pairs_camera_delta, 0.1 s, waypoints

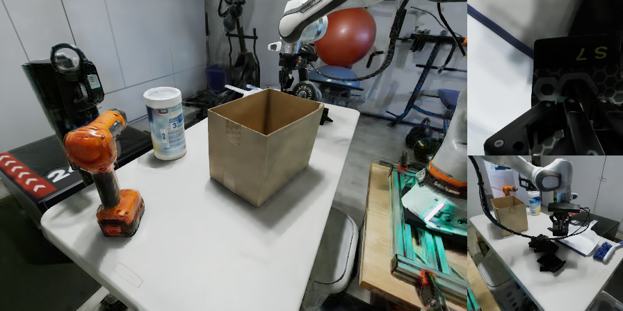R 223 -282 1018, -3 83 56, 12 56 -82, 13. Camera 439, 3 -83 -56

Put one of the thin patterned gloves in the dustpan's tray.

position x=-26 y=-23 z=+48 rotation rx=-0.7 ry=-1.1 rz=+0.2 grip=-12
